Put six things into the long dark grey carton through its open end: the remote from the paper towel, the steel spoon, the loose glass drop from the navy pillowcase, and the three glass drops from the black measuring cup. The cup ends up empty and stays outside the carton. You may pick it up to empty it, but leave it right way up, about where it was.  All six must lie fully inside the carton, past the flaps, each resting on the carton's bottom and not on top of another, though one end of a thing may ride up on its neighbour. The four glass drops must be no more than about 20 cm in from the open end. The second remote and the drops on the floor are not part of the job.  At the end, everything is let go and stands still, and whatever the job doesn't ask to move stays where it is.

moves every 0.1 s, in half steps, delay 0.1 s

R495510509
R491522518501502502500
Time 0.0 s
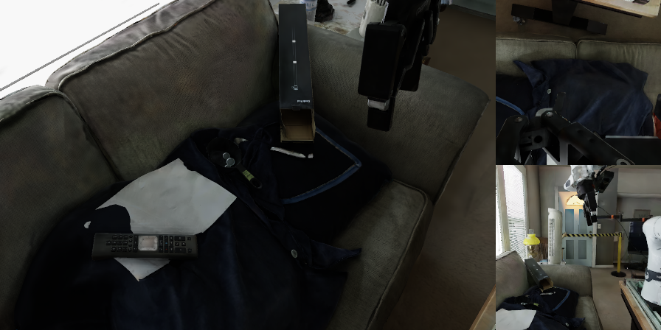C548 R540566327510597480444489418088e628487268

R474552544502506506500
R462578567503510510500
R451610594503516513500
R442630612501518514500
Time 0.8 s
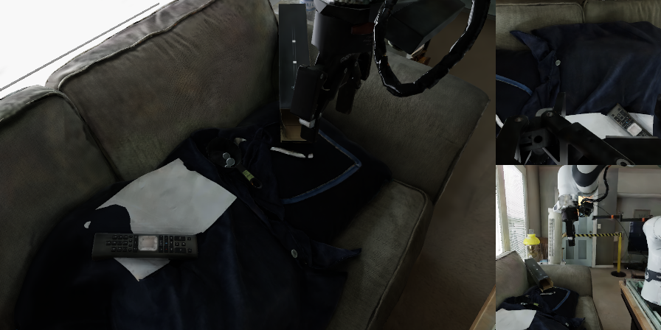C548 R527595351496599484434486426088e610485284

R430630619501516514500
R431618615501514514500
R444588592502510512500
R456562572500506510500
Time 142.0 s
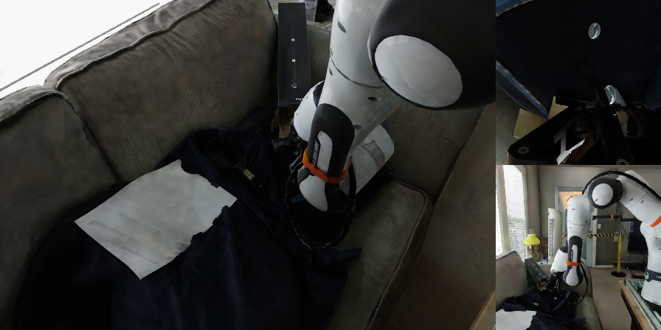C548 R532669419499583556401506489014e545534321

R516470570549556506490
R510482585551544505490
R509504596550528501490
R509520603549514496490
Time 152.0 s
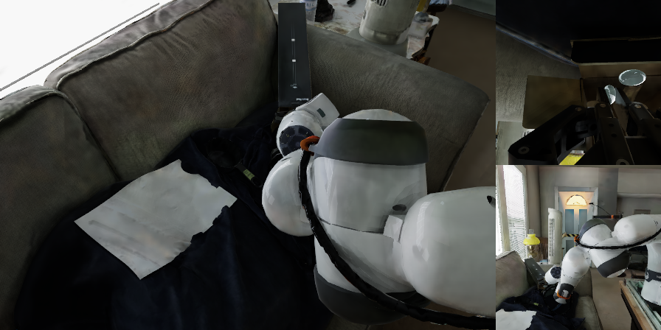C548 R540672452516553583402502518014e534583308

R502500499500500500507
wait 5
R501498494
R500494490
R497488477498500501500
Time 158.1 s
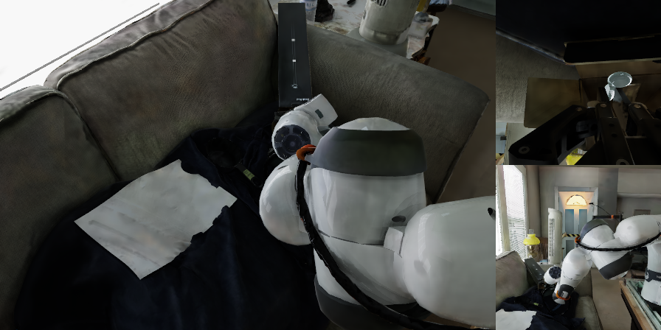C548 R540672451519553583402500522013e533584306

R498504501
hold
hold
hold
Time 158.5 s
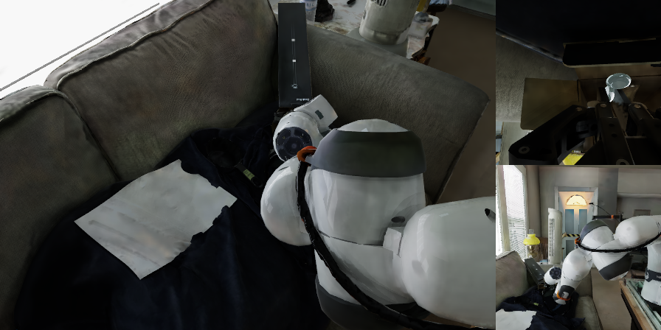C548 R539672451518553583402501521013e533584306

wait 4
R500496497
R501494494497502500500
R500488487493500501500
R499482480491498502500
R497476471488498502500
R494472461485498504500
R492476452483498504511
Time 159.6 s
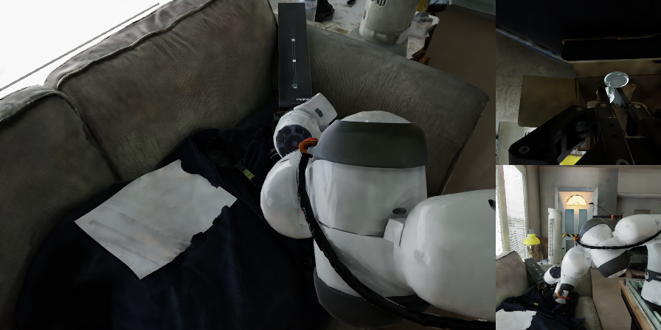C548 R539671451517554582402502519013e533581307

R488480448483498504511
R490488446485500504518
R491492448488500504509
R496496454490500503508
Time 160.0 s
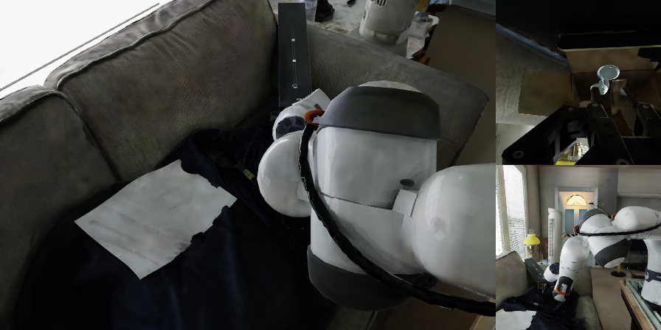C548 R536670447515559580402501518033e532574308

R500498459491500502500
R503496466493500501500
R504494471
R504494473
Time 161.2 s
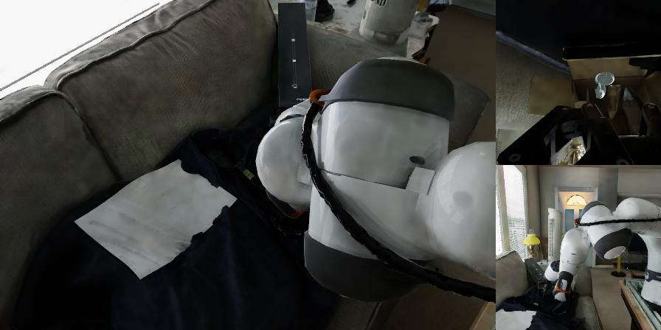C548 R536669441515562577402501518033e531567307

R503504503
R503504503
R501504504
R501504504
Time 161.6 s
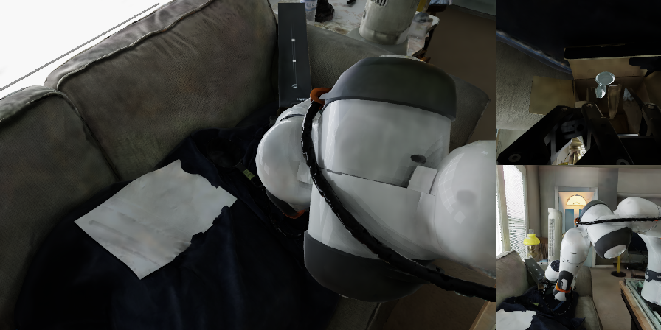C548 R536669441515562577402502518033e531567307

R501502504
R501502504
R501502504
R501502504
R499502506
R499502506
R497500505
R497500505
R497498505
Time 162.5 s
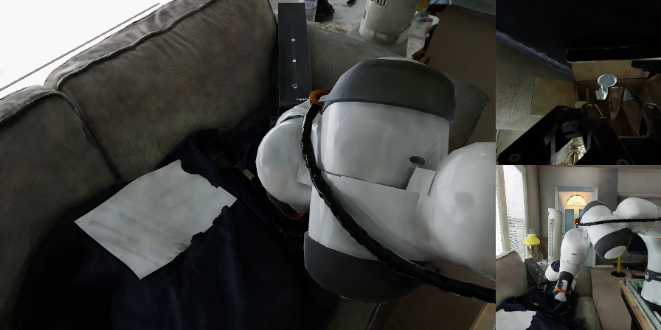C548 R536670441515562577402502518033e531567307

R498498504
R499498506
R501498504
hold
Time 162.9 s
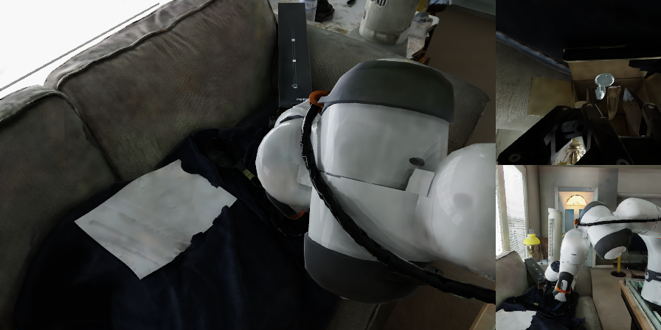C548 R536669441515562577401502517033e531567307

hold
hold
hold
hold
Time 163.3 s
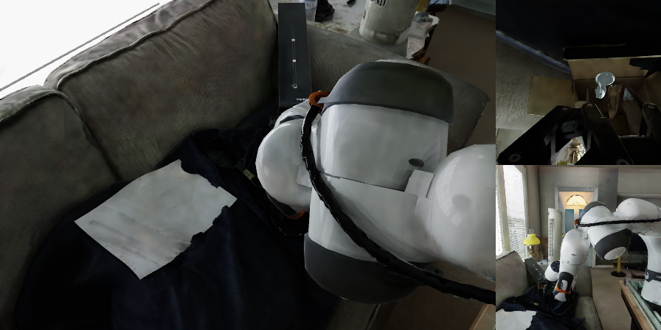C548 R536669442515562577402502518033e531568307

R501500502
R503500503503500500500
R503498510504500499494
R504498515507498499494
R506496521512496498490
R506496523513494497495
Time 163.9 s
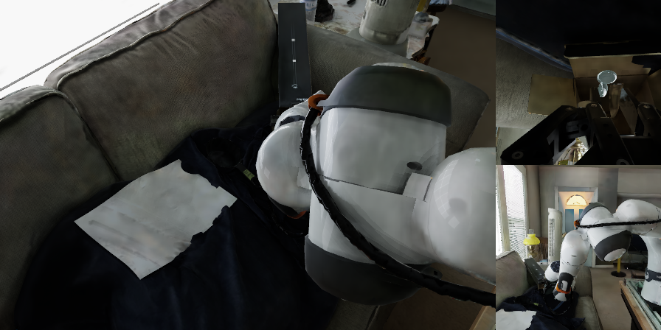C548 R537669443515560578402502518027e532569307

R507498528514494499494
R504502530514494499500
R502506532512496498500
R501510536510496500500
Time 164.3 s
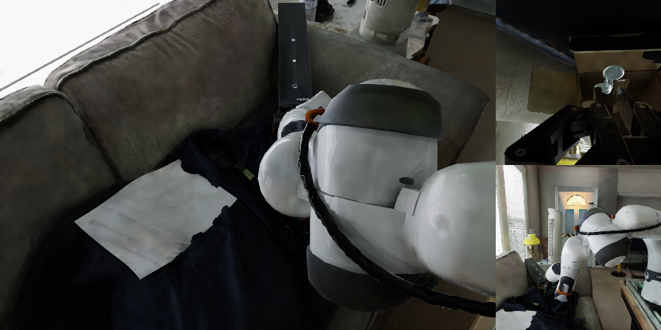C548 R538669447514556582401503516020e532575308

R499510534508498501500
R498510533506498501500
R499508527
R498506520
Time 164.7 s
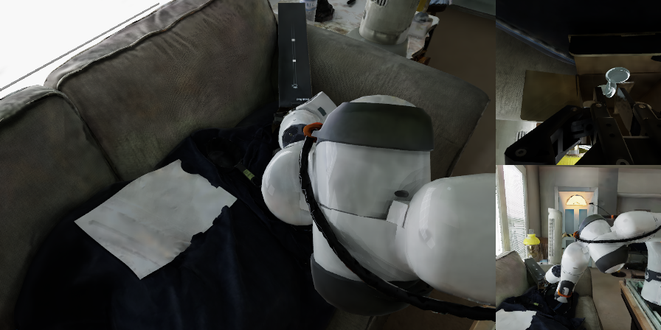C548 R539671451514554583401503515020e533580309

R497502513
R498500507
R500498503
hold
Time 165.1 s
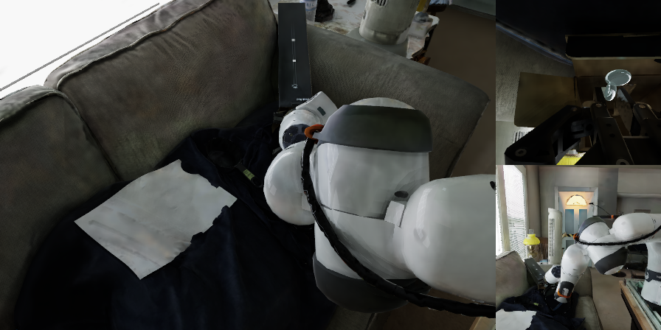C548 R538672452513553584401502514020e534581310

R506498501
R509500498
R512500496
R513500494
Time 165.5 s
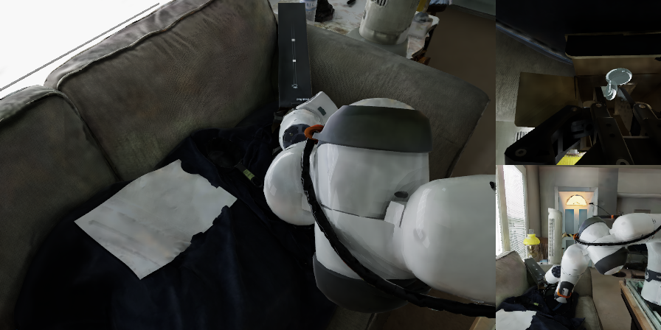C548 R539672452514553584401502515020e534581310

R512500493
R512500493
R511498491
R509498492
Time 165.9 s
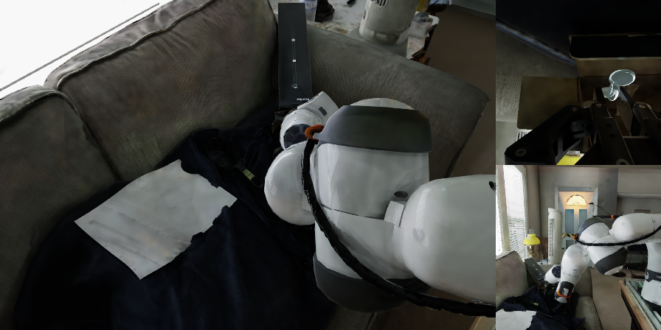C548 R540672452514553584401502515020e534581311

R508496488
R506494485
R504488476498500501500
R501482466496502501500
R496478457491504502500
R490476446488506504500
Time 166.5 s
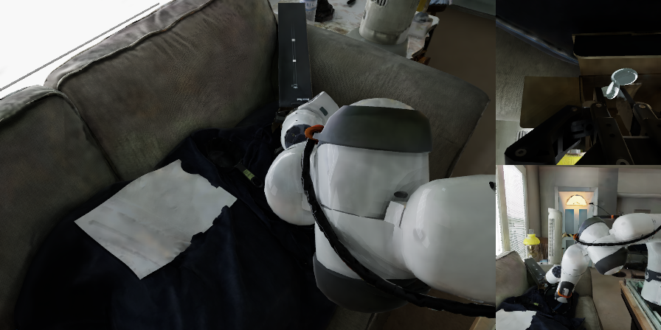C548 R540671452514553584401502515020e534580310

R486482442484506505506
R486492439480506504506
R489502442480504501511
R491508445482502500506
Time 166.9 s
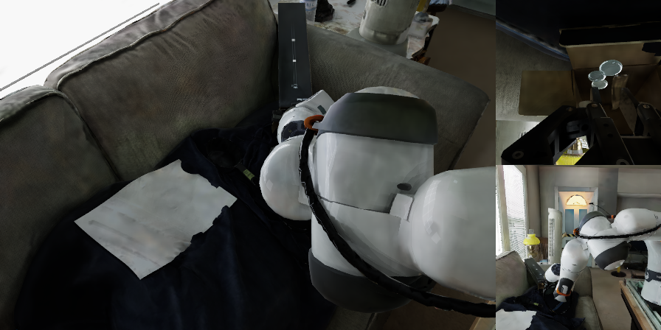C548 R537669448514556582402499517027e532575308

R495510453483502498505
R499510457486500496500
R501508463488500494500
R502504467489500496500
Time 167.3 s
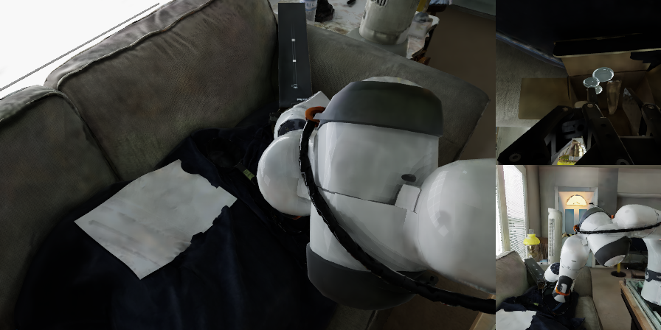C548 R536670445514558580402498518032e532573308

R502504470489500496500
R503502472489500496500
R503502472489500496500
R501500476490500498500
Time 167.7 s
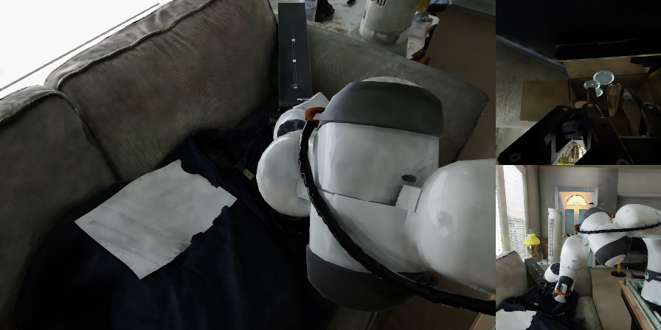C548 R536671444515559579402500518032e532572307

R499496483493500498500
R498496488
R499496496
hold
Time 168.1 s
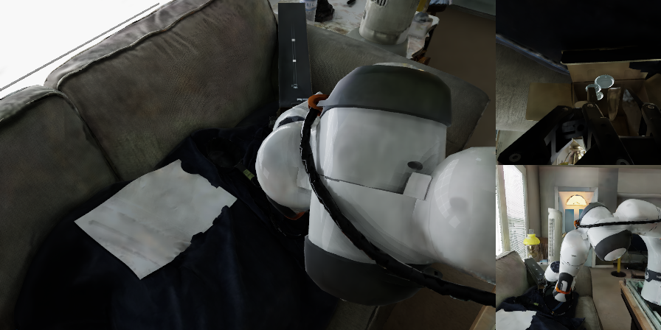C548 R536670441515562577402502518032e531568307

R503502503
R502504506
R501504504
R499502506
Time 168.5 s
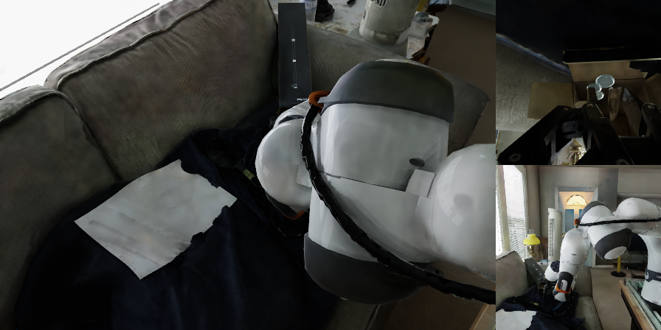C548 R537670441516562577402502518032e531567307

R499502506
R499502506
R499502506
R499502506
R498502507
R498500507
R495500507
R497498505
R498496507
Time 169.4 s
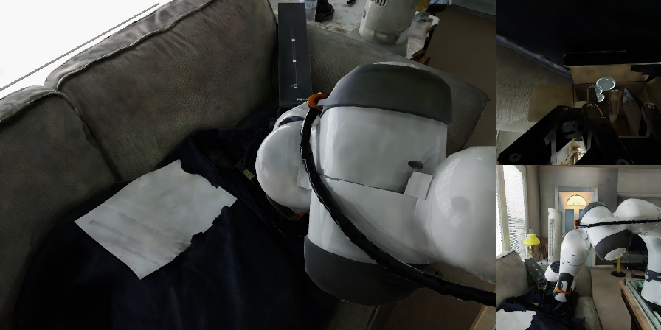C548 R536671441515562577402502518032e531568307

R499496506
R501496504
hold
hold
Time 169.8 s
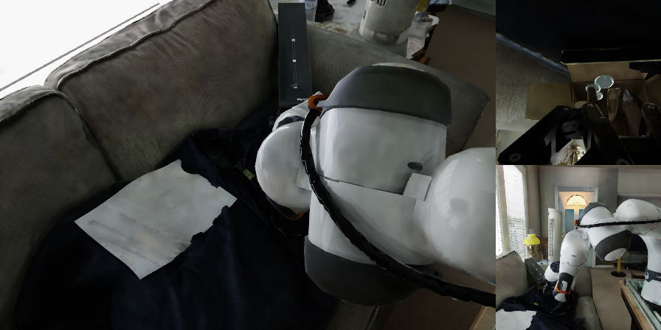C548 R536670442515562577402502518032e531568307

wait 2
R500502503
R502504506
R504510515
R505516522
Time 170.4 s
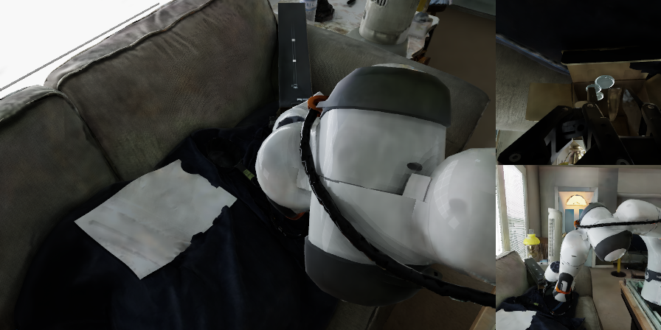C548 R536670442515562577402502518032e532569308

R505520525
R505522525
R502520519
R499516514
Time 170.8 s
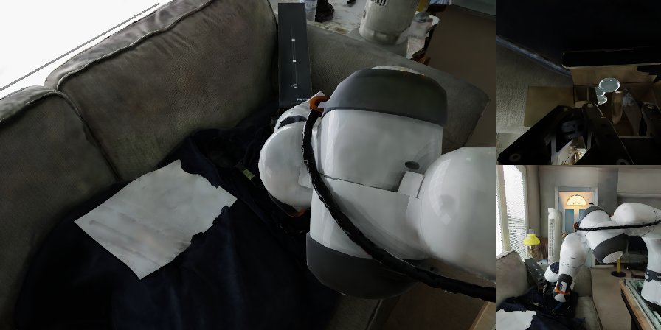C548 R538673446515561578402502518032e533571310

R496510508
R495506504
R497504503
R498502501
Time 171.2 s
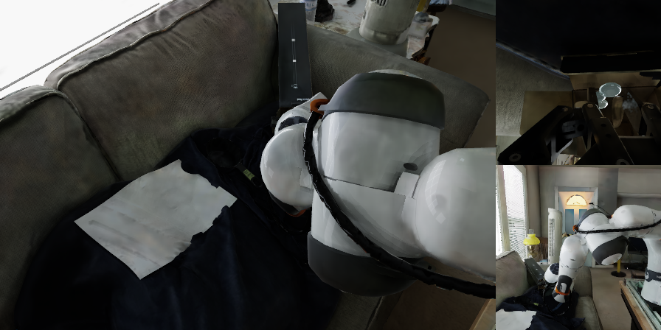C548 R537674447515561578402501518032e533573311

hold
hold
hold
hold
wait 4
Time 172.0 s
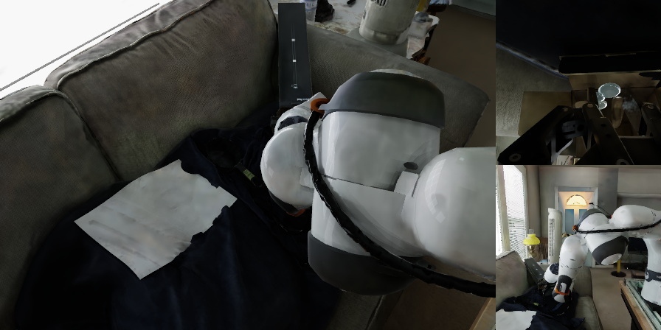C548 R537674447515561577402502518032e533573311

hold
hold
hold
R500500497
hold
R500502497
hold
R499502496
R499502496
R499502496
R499502496
R499502496
R499502496
R499502496
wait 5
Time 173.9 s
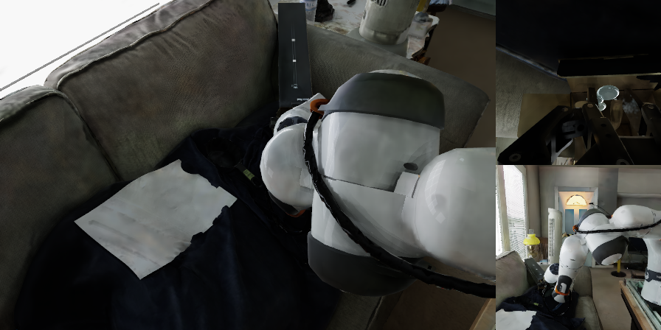C548 R537674446515562577402501518032e533573311

hold
R503500500500500500467
R503500500500500500467
R503500500500500500470
R500500500500500500479
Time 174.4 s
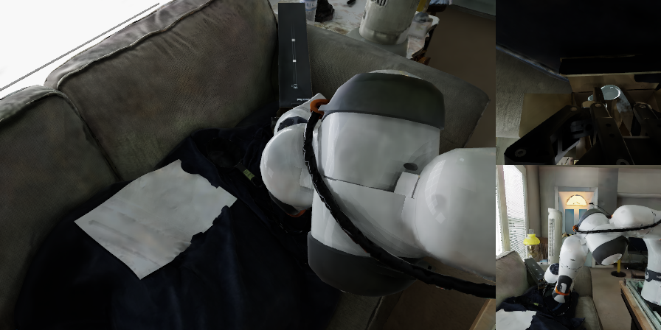C548 R537674446515562577402502518020e533573311

R500500500500500500479
R500500500500500500479
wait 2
R502498499
hold
R506498498503502500490
R511496494506504501490
R515496496508508501490
R522494498510510500490
R521494506512510498490
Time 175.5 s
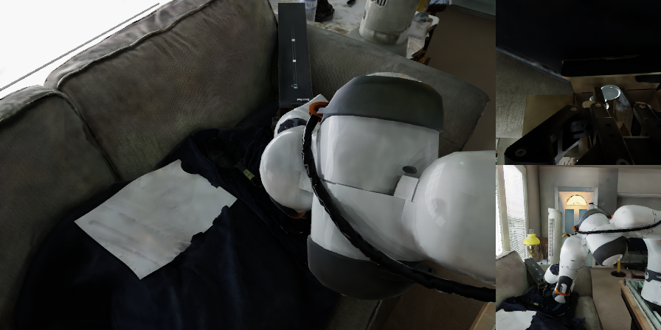C548 R538674445516561578402500520020e533574309

R520492512513508497490
R516490523513506497490
R511490530513504497490
R505490535513502497490
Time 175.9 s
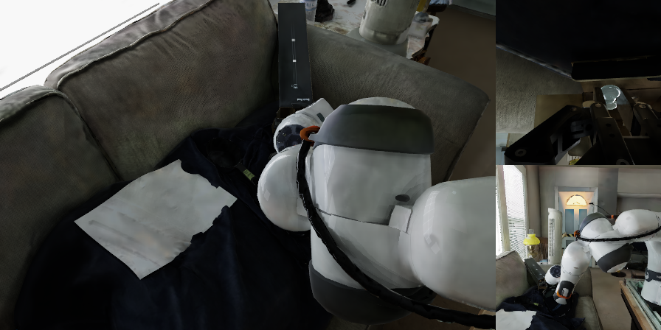C548 R540674446519558579403500524020e532578306

R499490540512502498490
R495490538509500498490
R495490538507500499490
R497492534507500499490
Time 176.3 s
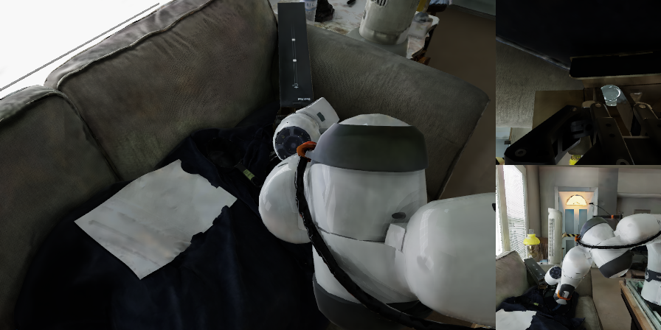C548 R541673449521555581403501524020e533583305

R497494531
R497494525
R498496523
R497496518
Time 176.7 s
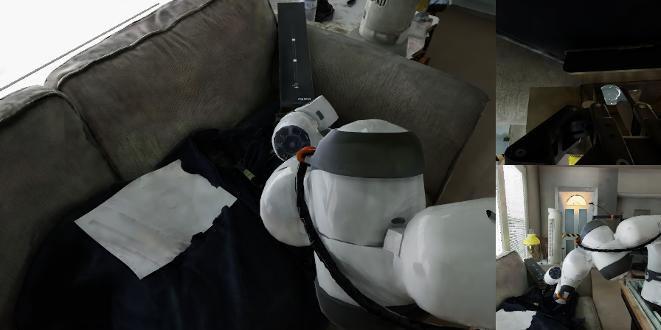C548 R541673450521554582403501524020e533584306

R497496518
R497496518
R497496518
R497496515
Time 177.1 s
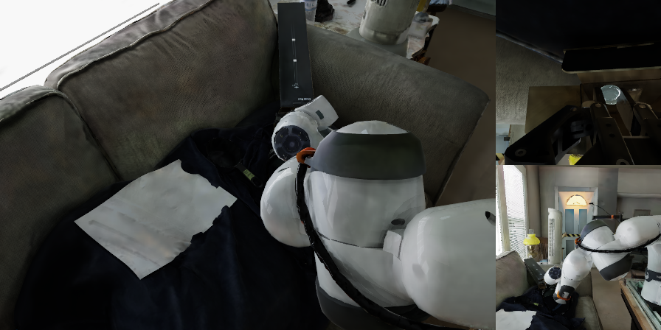C548 R541673451521553582403500525020e534585306

R496498511
R497500505
hold
hold
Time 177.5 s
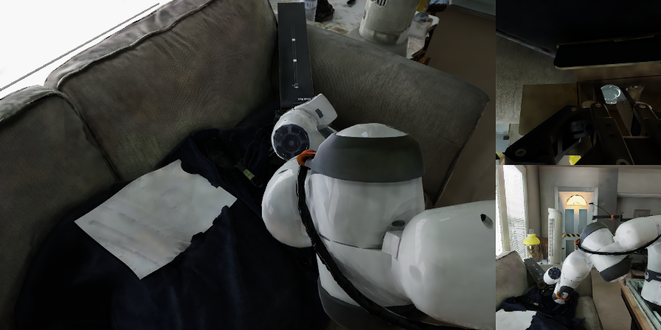C548 R541673453521552583403500525020e534586307

hold
hold
R500500497499500498514
R502500499499500498506
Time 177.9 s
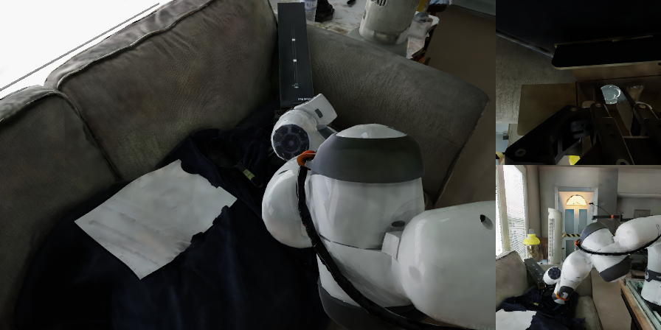C548 R541673453521552583403500525020e534587307

R502500499499500498506
R500498497
hold
hold
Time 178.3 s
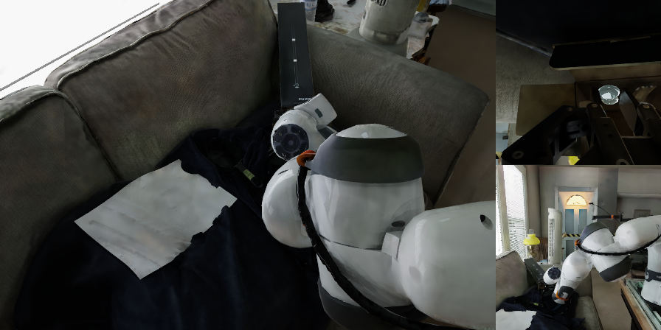C548 R541673453521553582403500524026e534586306

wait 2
R499496493
R500492487
R499482470498500501500
R499472454496500501500
R497458427488500504500
R497448404482498507500
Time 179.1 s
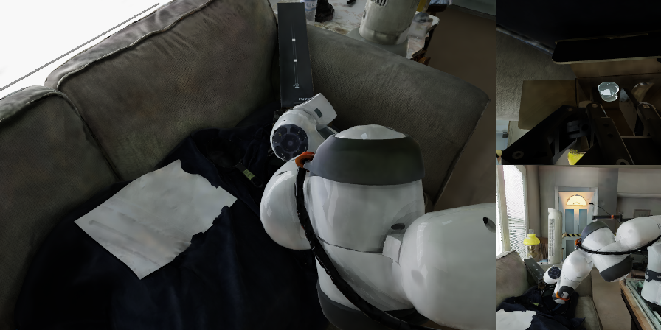C548 R541671450521553582403501524026e533582305

R496440387469490507500
R494434376458482506500
R494442381452468498500
R491448394448456493500
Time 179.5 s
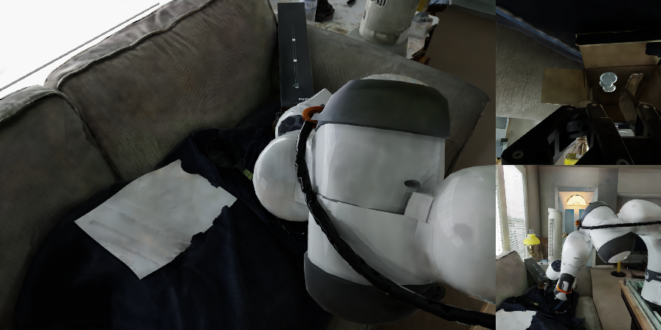C548 R541665438518563576402506518026e532562306

R489464414453444484500
R490480428460436476500
R489496436466428471500
R489510439470424470500
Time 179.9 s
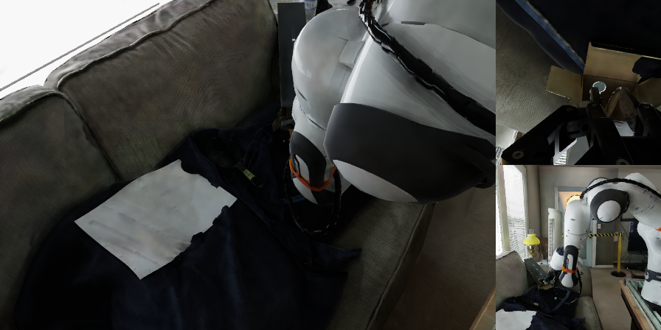C548 R540661430508576564403521487026e540538316

R490520441473422470500
R490520444476422471500
R490520446477420472500
R488518448477420472500
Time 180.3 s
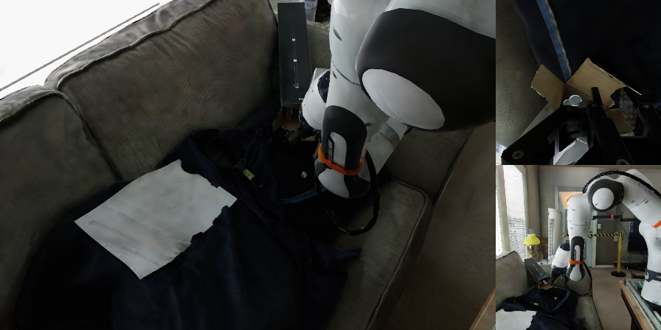C548 R540664425501582557418533454026e547531323

R488518448479420474500
R488516448480418475500
R490516449483418475500
R489518452485418476500
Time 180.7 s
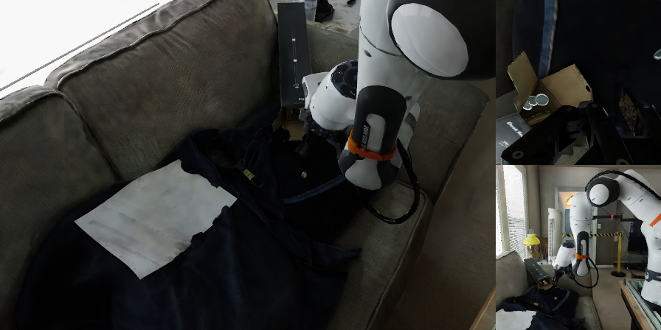C548 R539668419493589546455538420026e557527331

R489520455488418476500
R489524455490418475500
R489524455493418475500
R489524455495418475500
